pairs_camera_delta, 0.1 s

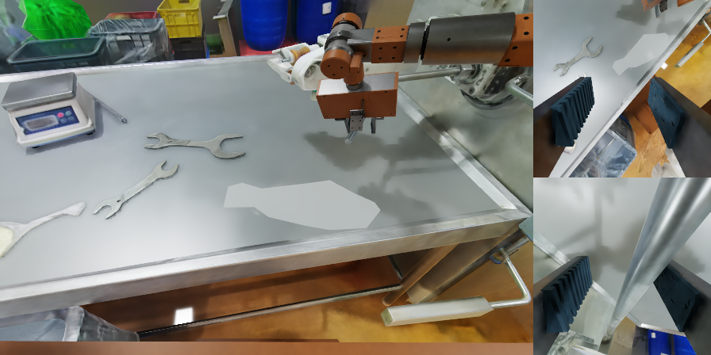R 243 -130 652, 40 39 83, -89 -7 46, 50. L -166 -233 227, 28 38 88, 75 48 -45, 46. Base. Camera 567, 0 -68 -73

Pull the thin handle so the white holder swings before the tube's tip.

R: position x=+8 y=+3 z=-3 rotation rx=-0.2 ry=-1.2 rz=-1.6 grip=-6 | L: position x=+0 y=+0 z=+0 grip=+1 | base forward=+0 left=+0 turn_left=+0.0
